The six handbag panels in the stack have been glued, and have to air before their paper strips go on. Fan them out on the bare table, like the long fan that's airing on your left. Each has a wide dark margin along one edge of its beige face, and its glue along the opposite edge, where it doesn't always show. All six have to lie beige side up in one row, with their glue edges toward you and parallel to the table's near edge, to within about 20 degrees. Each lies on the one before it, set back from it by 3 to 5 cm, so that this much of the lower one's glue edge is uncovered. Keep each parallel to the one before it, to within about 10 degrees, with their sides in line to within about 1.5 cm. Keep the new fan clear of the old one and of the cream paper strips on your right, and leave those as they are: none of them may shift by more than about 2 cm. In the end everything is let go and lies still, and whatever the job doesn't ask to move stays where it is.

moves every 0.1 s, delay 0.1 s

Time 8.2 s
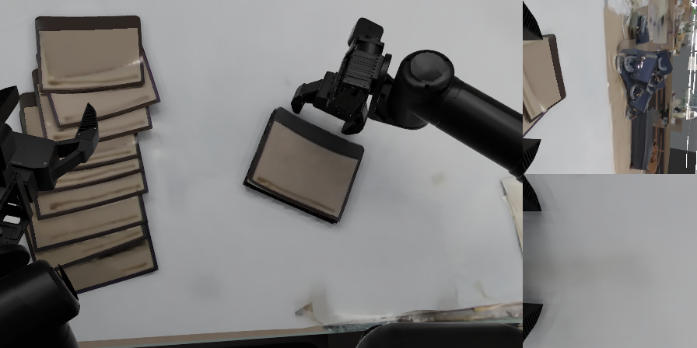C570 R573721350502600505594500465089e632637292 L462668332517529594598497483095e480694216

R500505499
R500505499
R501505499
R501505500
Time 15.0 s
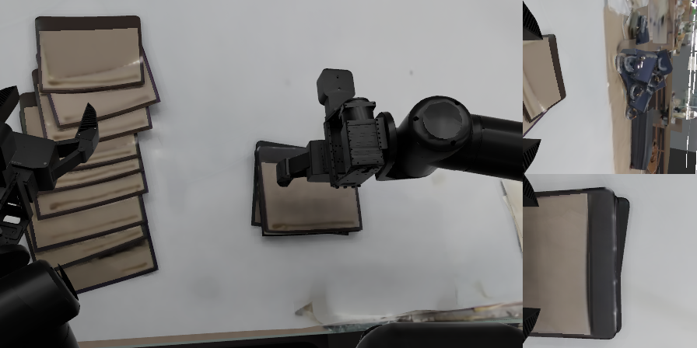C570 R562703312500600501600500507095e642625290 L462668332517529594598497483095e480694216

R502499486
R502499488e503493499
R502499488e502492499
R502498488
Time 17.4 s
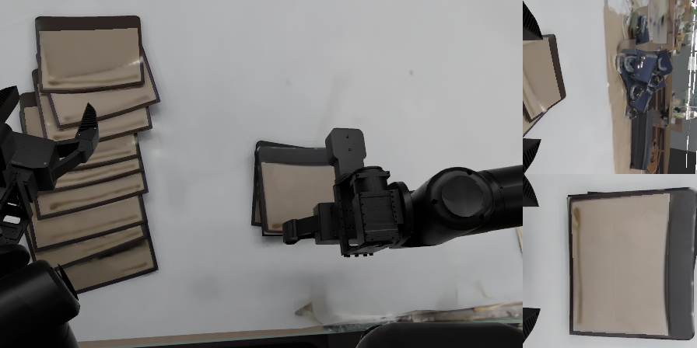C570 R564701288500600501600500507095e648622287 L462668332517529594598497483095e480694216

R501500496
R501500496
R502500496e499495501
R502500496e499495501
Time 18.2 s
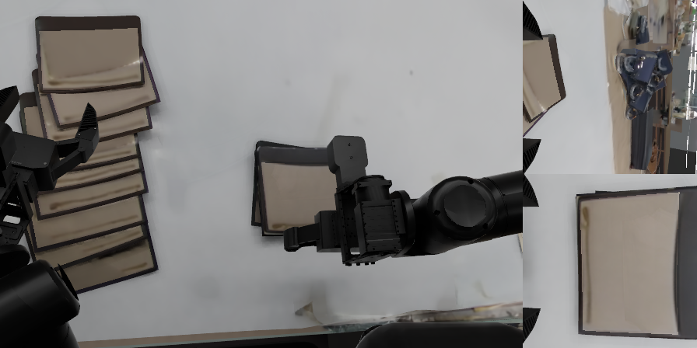C570 R564701285500600500600500507095e648621287 L462668332517529594598497483095e480694216

hold
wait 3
R501506500
R502512500
R502515499
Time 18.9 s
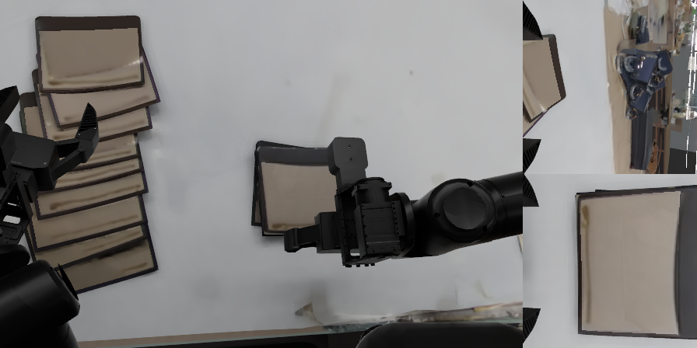C570 R564703285500600501600500507095e648621287 L462668332517529594598497483095e480694216

R502515500
R501511500
R501512499499500500494
R501514499499499500494
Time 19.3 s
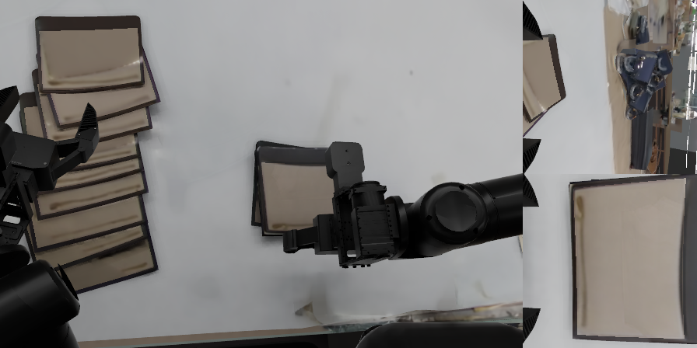C570 R565707285500600501600500507094e648624287 L462668332517529594598497483095e480694216

R502515498499499499494
R501514499
R501512499
R501511499
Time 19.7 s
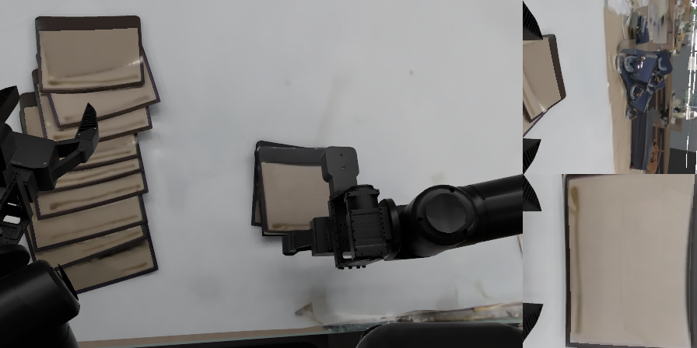C570 R566712285501600501600499507089e647625287 L462668332517529594598497483095e480694216

R501510499
R500510499
R500509499
R500508499
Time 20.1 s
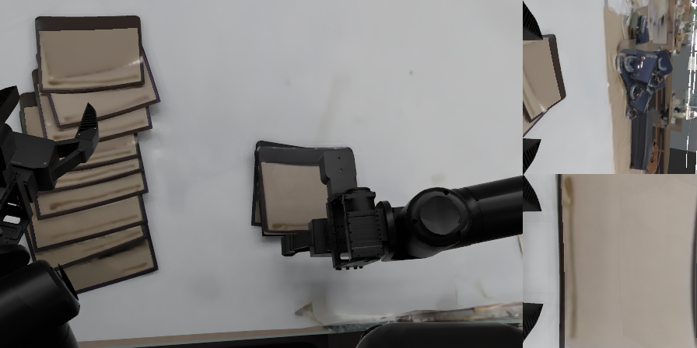C570 R566716285501600500600499507089e647627287 L462668332517529594598497483095e480694216

R501507499
R500506499
R500506499
R500505499
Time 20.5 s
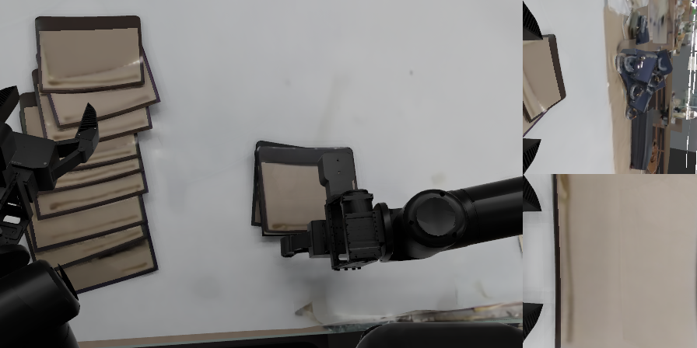C570 R566718285501600500600499507089e647628287 L462668332517529594598497483095e480694216

R500505499
R500504499
R500504499
R499504499
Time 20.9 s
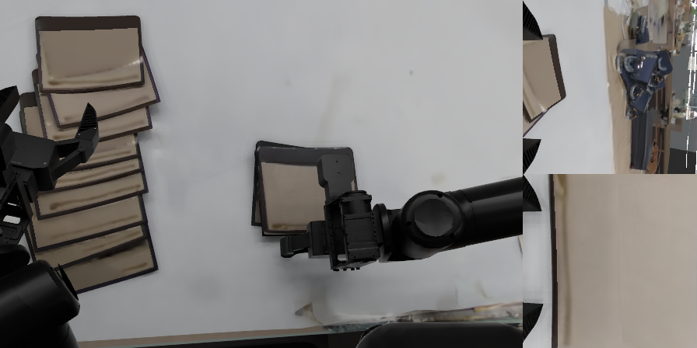C570 R567720285501600500600499507089e647629287 L462668332517529594598497483095e480694216

R499504499
R499504499
R500505499
R500504499
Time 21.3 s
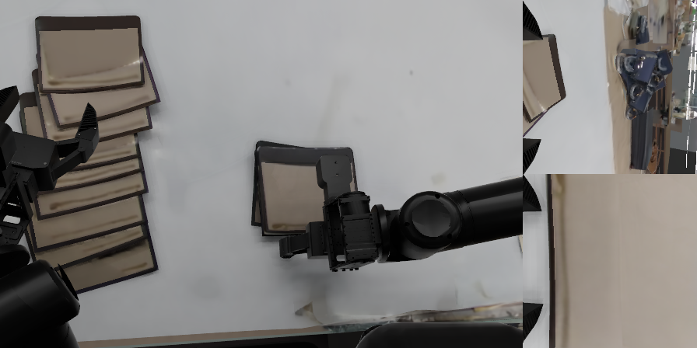C570 R567721285501600500600499507089e646629287 L462668332517529594598497483095e480694216

R499504499
R499504500
R499505499
R500504499
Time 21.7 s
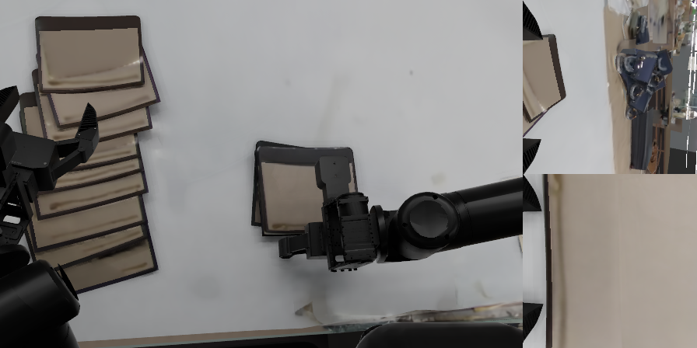C570 R566722285500600501600499508089e646630287 L462668332517529594598497483095e480694216

R500504499
R500503499
R501503499499500500496
R501503499499501500505
R501503499
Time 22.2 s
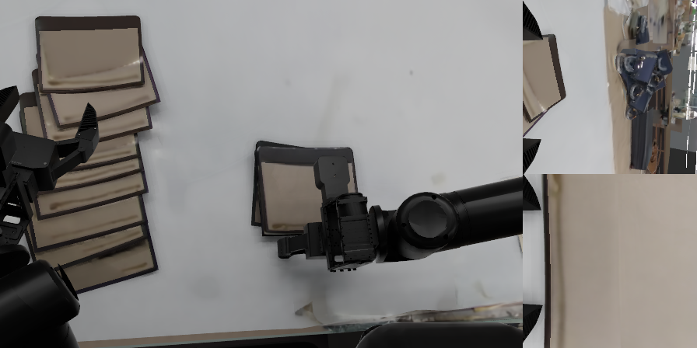C570 R566722285500600500600500508090e646630287 L462668332517529594598497483095e480694216

R501503499
R501503499
R501503499
R501503499
R501503499
R501503499
R501503499
R501503499
R501502500499500500514
R500500501499501500505
R500501505
R500501508
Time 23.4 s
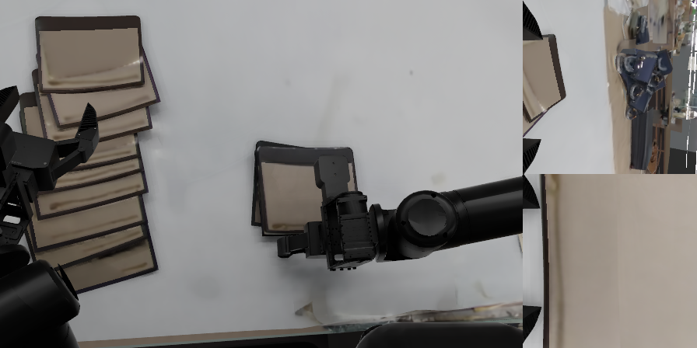C570 R567723286501600499600499507093e646630288 L462668332517529594598497483095e480694216

R499500510
R498499511
R494499509501504500500
R492499507501507501500
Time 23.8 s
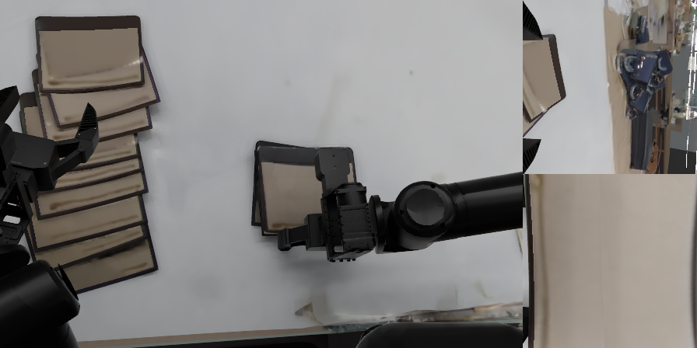C570 R566723289501600500600499504094e645630288 L462668332517529594598497483095e480694216

R493499504500505501500
R493500503500505500500
R493500504500507500500
R493499504500507501500
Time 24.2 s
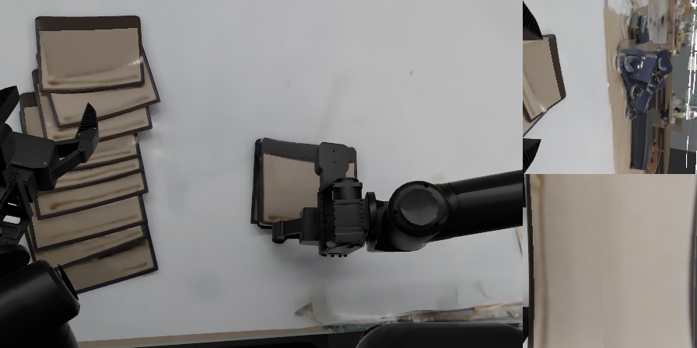C570 R564723291501600500600499496094e644631289 L462668332517529594598497483095e480694216

R495499503500504501500
R499500503500499500500
R501500503500497500500
R502499504500496500500
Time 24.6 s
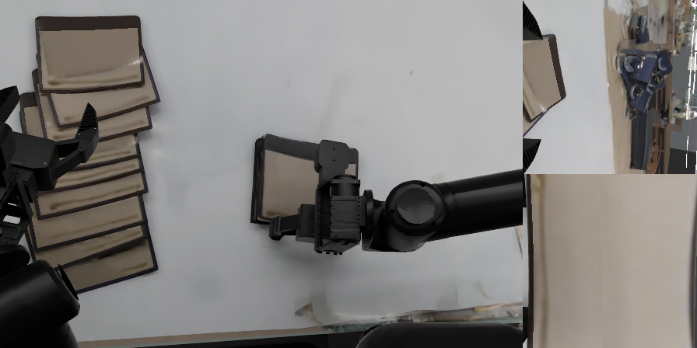C570 R563723291500600500600500495094e643631289 L462668332517529594598497483095e480694216

R503500504500496500500
R504500505
R503500504500498500500
R503500504500497500500
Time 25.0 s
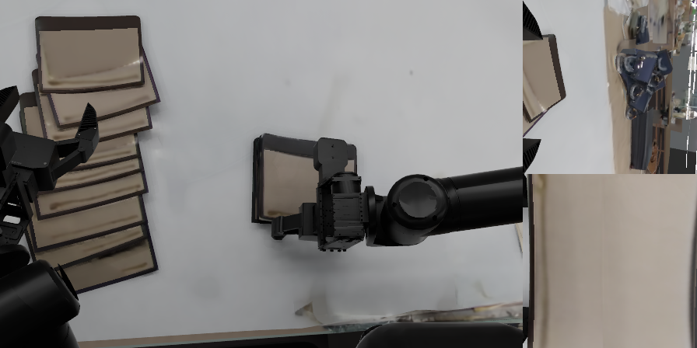C570 R564723292501600499600499500094e644631288 L462668332517529594598497483095e480694216

R503500504501497500500e504502498
R503500504501497500500e504503497
R502500503500497501500
R502499504500497501500
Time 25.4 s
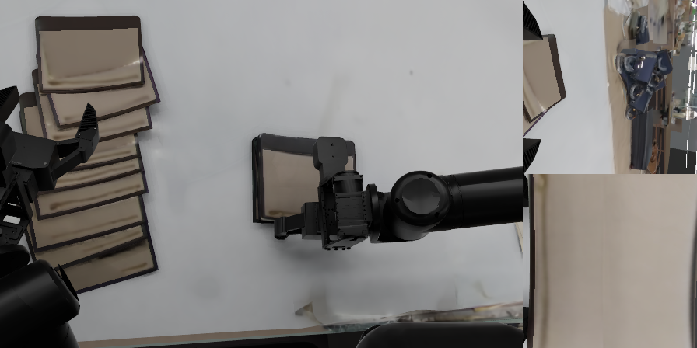C570 R566723293500600500600500505094e645631288 L462668332517529594598497483095e480694216

R502499505500498500500
R501499505
R500500505
R499500504
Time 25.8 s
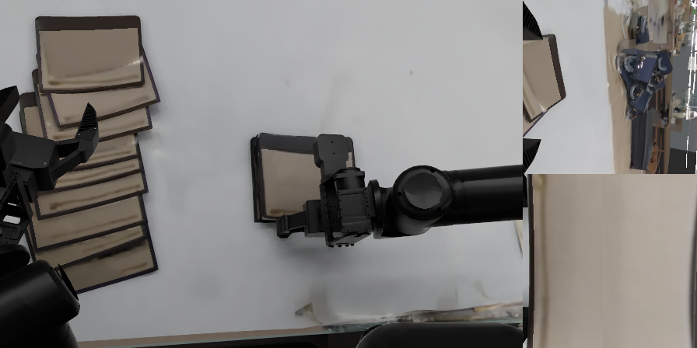C570 R566723294501600500600499507094e645630288 L462668332517529594598497483095e480694216

R499499502
hold
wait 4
R499497498494500499500
R500494495488500498500
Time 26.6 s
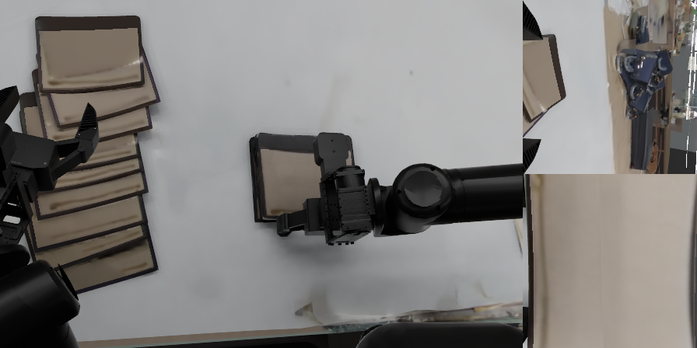C570 R566723293501600495600499507094e645630288 L462668332517529594598497483095e480694216

R500495502493500499500
R500498505
R500498508
R499497512
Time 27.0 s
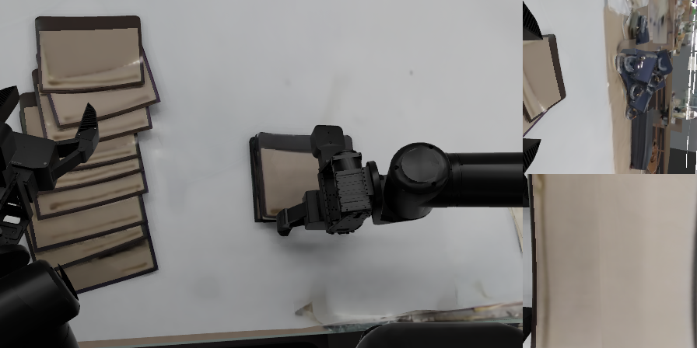C570 R566721295502599489600499507094e643629289 L462668332517529594598497483095e480694216

R499496515e498504500
R499497514e499505500
R499499514
R499499515500500501500
